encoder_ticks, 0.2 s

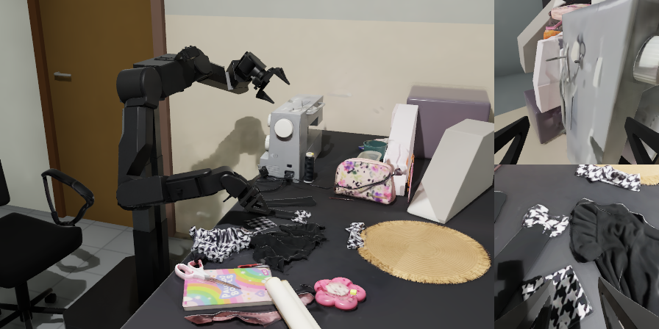R joints -9 23 3 -98 -27 22 57, 465 -236 70, 68 31 -67, 46 -88 6, 46. L joints 29 -67 -7 135 47 -45 -82, 346 300 333, 79 0 -61, -61 -3 -79, 99. Camera 948 -1725 793, -32 88 -34, 94 34 0
1947,2311,2077,929,1746,2295,2698,46,2382,1283,1968,3581,2587,1537,1117,99

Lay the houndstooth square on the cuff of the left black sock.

1883,2355,2117,1004,1684,2378,2746,41,2382,1283,1968,3581,2587,1537,1117,99
